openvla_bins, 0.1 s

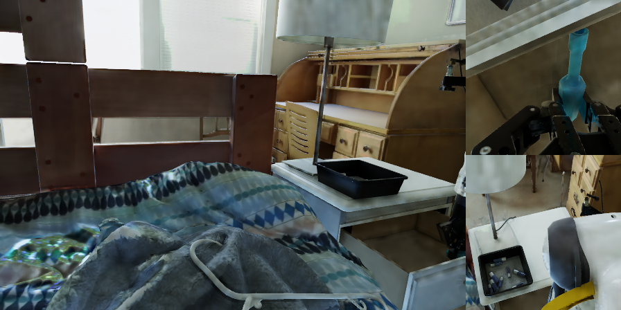R 576 258 814, -5 95 30, -100 -5 -2, 22. Camera 359, 4 -97 -25

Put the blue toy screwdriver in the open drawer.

128 130 129 128 128 128 1
